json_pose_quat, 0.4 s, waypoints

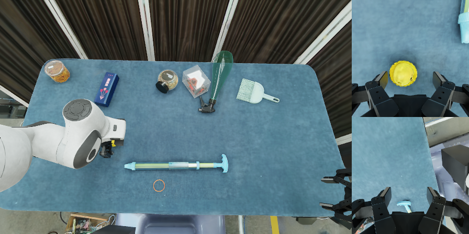R 287 -425 232, 6 25 -97, -97 24 0, 60. L 415 275 33, -1 2 -100, -100 -9 1, 75. Camera 240 13 813, 38 2 -93, 9 -100 2
{"right": {"position": [0.287, -0.425, 0.232], "rotation": [0.102, -0.610, 0.782, 0.079], "gripper": 0.060}, "left": {"position": [0.415, 0.275, 0.033], "rotation": [0.003, -0.740, 0.673, 0.009], "gripper": 0.075}}

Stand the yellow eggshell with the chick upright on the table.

{"right": {"rotation": [0.102, -0.609, 0.782, 0.080]}, "left": {"position": [0.427, 0.276, 0.022], "rotation": [0.002, -0.742, 0.670, 0.002]}}
